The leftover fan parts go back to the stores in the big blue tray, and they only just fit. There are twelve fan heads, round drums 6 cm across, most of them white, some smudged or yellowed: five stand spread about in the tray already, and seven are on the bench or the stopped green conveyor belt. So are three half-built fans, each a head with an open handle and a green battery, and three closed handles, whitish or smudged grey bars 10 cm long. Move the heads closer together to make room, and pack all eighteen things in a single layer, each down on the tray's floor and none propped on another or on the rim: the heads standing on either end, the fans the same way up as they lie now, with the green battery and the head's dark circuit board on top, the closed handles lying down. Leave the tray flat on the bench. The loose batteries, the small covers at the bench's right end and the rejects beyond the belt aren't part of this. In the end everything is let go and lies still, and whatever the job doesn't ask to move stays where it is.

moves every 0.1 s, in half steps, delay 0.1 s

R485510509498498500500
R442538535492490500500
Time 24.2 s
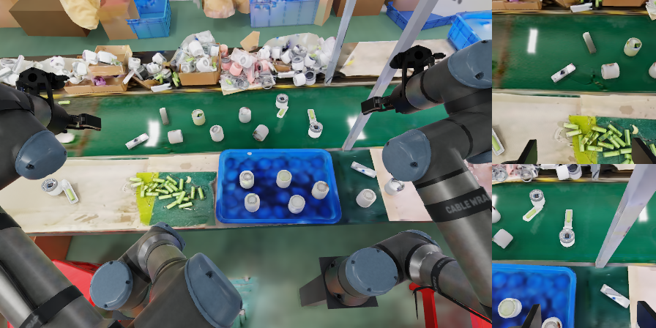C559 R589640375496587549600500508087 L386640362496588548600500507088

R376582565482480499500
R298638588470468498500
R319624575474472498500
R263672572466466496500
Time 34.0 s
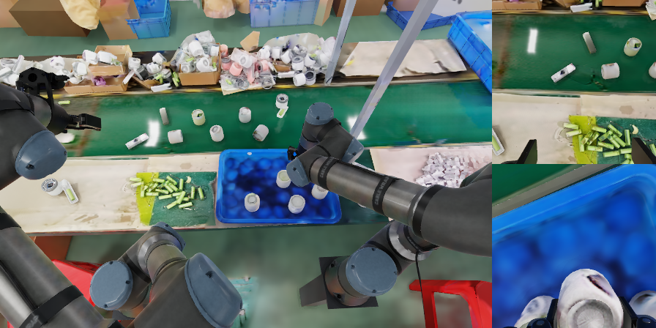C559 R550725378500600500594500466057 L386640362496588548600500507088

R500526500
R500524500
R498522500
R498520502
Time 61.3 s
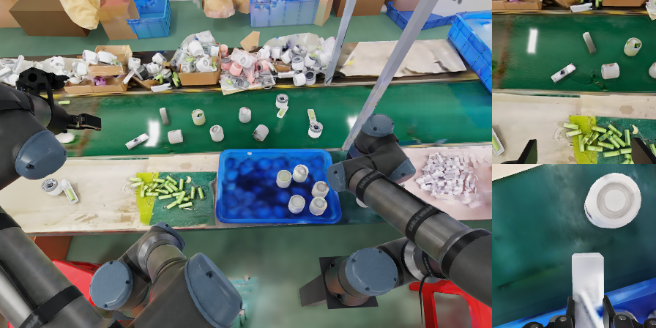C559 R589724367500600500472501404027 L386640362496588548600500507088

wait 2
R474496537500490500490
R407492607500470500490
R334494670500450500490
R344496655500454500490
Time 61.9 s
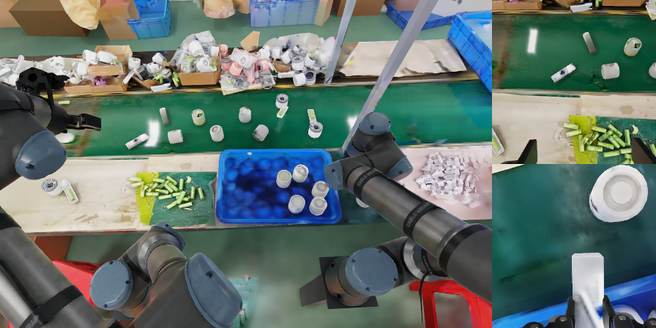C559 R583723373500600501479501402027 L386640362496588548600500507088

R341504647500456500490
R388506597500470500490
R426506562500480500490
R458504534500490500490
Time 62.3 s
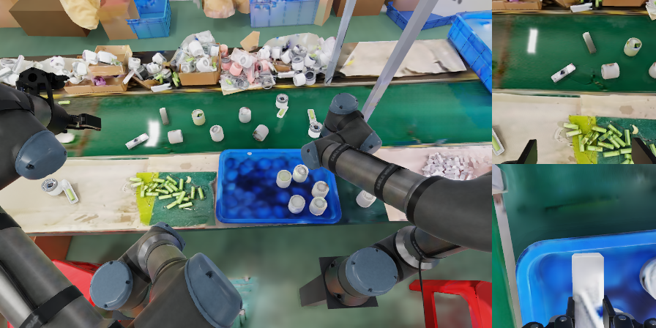C559 R566723389500600501495501400027 L386640362496588548600500507088

R479502517
R489500509
R496500506
R498500504
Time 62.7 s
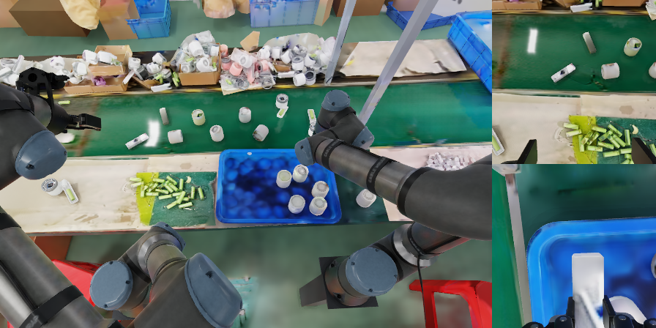C559 R564724391500600501497501400027 L386640362496588548600500507088

hold
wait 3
R502512498
R502524498
R502536498
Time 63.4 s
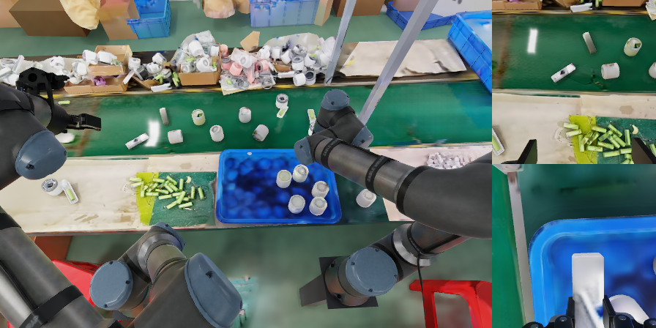C559 R563724392500600501498501400027 L386640362496588548600500507088

R502542498
R502544498
R502542498
R502538498
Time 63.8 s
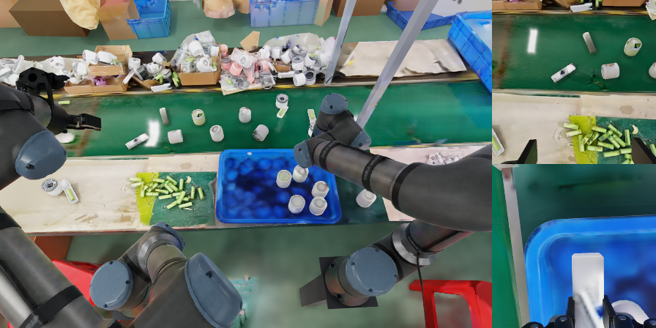C559 R563729392500600501498501400027 L386640362496588548600500507088

R502534498
R502530498
R502528498
R502526498
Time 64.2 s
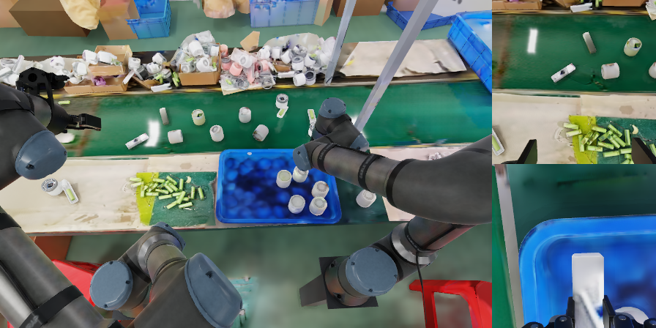C559 R564733391500600501498501400027 L386640362496588548600500507088

R500524498
R500522498
R500520498
R500518500
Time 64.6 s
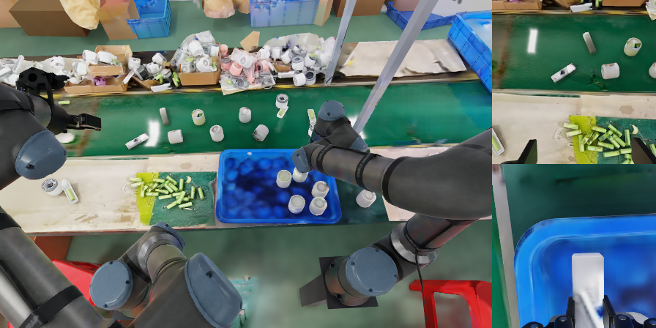C559 R564735391500600501498501400027 L386640362496588548600500507088

R502518500
R502516500
R502514498
R502512498
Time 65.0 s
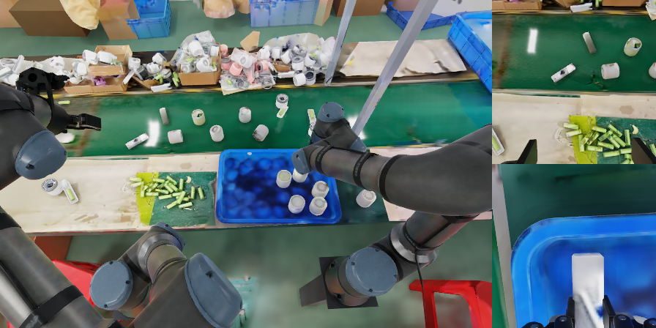C559 R564737392500600501498501400027 L386640362496588548600500507088

R502512498
R500510498
R500510498
R500510498
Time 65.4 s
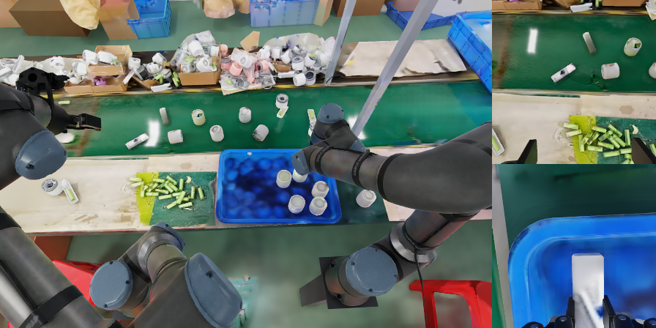C559 R564738391500600501498501400027 L386640362496588548600500507088

R500510498
R500510498
R500510498
R500510498
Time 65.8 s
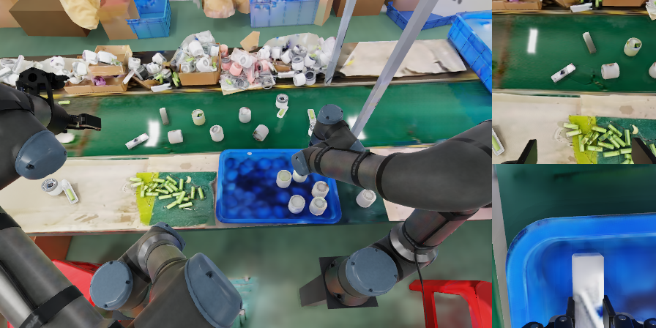C559 R564740391500600501498501400027 L386640362496588548600500507088

R500510498
R500510500
R500508500
R500506500
